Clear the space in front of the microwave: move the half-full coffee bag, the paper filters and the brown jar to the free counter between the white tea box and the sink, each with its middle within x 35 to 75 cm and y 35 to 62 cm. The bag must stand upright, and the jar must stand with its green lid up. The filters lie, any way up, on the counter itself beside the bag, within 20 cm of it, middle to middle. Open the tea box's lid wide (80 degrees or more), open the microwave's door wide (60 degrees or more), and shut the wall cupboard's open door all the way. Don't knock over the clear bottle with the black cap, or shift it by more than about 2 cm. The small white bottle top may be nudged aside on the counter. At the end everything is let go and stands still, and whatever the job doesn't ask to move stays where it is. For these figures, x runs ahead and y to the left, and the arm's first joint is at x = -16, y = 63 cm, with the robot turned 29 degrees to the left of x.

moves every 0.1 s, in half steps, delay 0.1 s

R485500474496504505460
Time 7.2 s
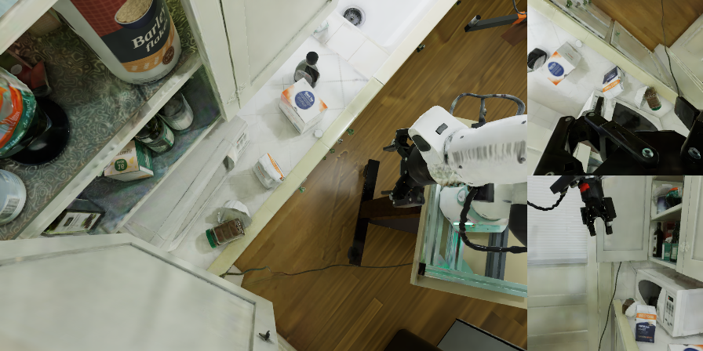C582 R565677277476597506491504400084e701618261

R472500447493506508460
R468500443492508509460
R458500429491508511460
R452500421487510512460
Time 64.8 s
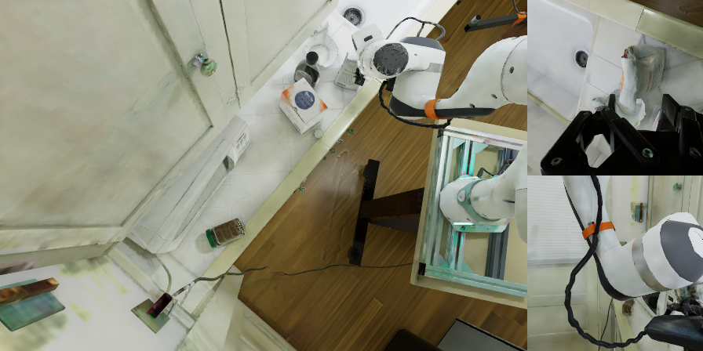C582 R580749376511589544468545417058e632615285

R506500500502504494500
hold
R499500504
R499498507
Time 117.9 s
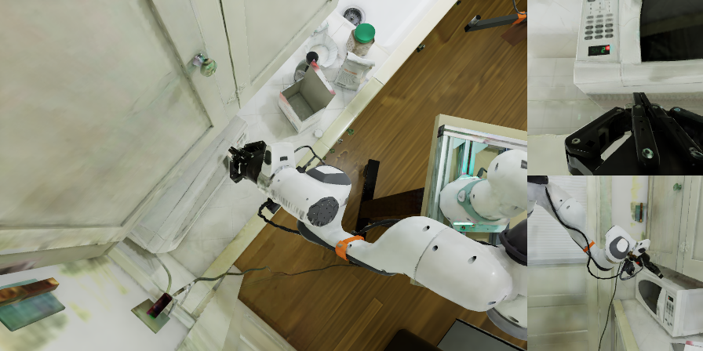C582 R480724300443565550434499425000e610638228

R470514495497496492500
R469514496498496490500
R471514496498496490500
R477514499498498490500
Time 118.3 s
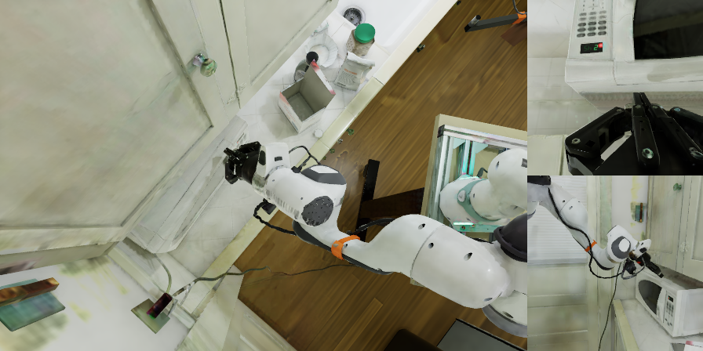C582 R477724299442566549435499424000e609639229

R483514498499498492500
R486514498499498492500
R489516498499498492500
R489516498499498492500
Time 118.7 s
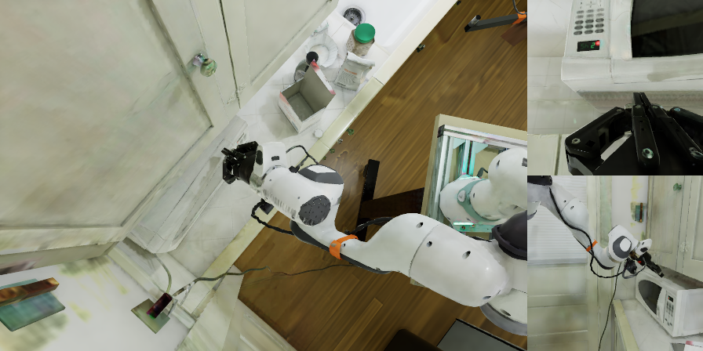C582 R476723299442566548435499424000e608639230

R489512501498498493500
R493506502
R496502502
hold
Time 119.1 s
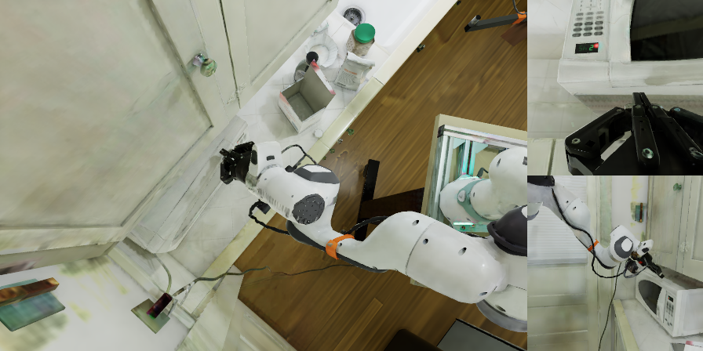C582 R475725299444568547436501423000e607639231

R503502497
R503502497
R503502497
hold
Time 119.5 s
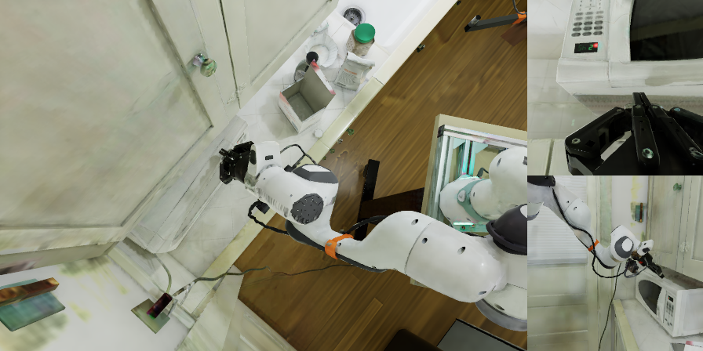C582 R474726299444568547436501423000e606639232

hold
R499502504
R495504506500502503500
R493506508
R486506509
R482508511
R481506510
R478508513
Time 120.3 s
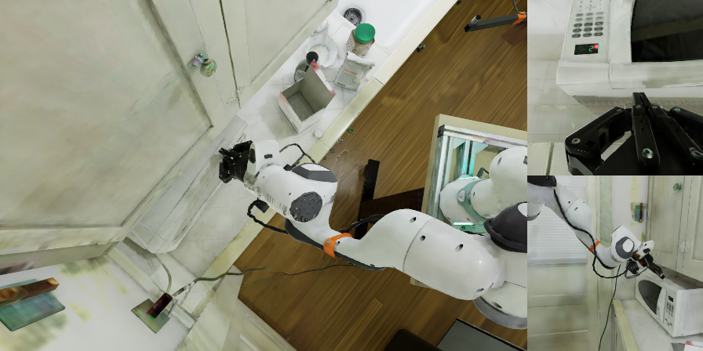C582 R474726300445569547436500424000e606640233

R478508513
R478508513505502504500
R480514511
R482518508
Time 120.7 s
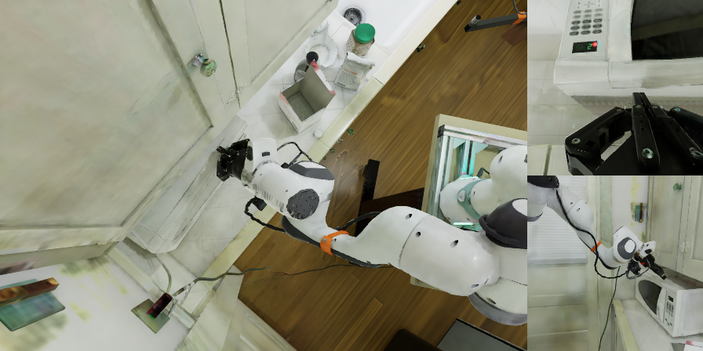C582 R472727301445569547435500424000e604640234

R483518507
R486520507
R486520507
R488518505
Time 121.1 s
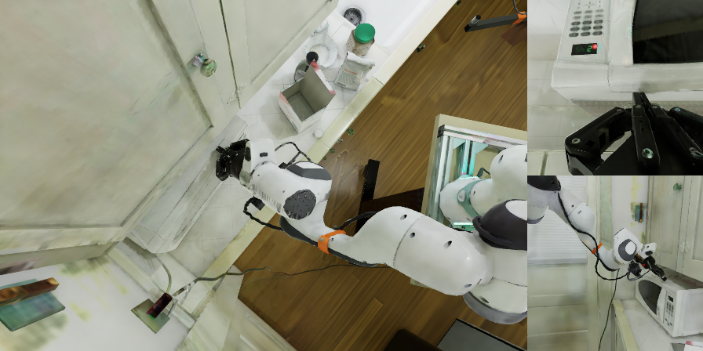C582 R471729302445569548436501424000e603642234

R488518505500502506500
R486518504502502507500
R486516504502502507500
R489520504502502507500
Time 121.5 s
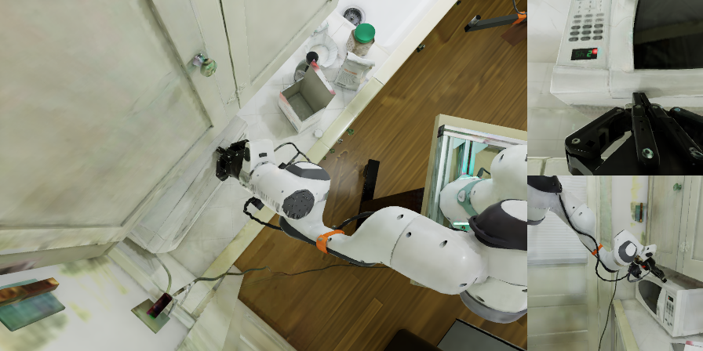C582 R471731302446569547435502424000e602643234

R489526504502502507500
R490528502502502507500
R492534503500502506500
R500500500500500500500
